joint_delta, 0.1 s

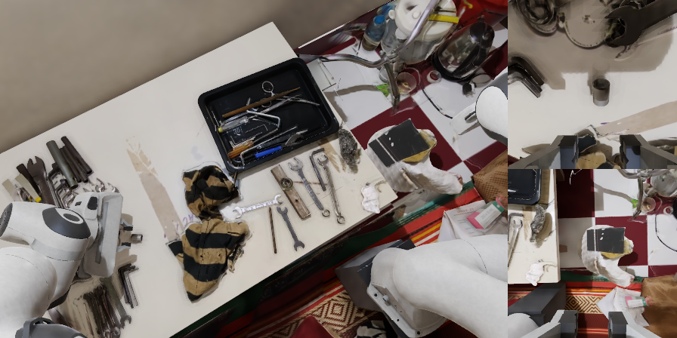R joints -22 -40 -27 -158 -20 119 15, 219 -573 297, -1 1 -100, -6 -100 0, 23. L joints -8 20 6 -135 -42 128 18, 430 239 78, -29 -48 -83, 86 -52 0, 31. Camera 170 18 1015, 26 -15 -95, -50 -87 0

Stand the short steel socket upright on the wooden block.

R500500500500500500500501 L499508501508491493504501
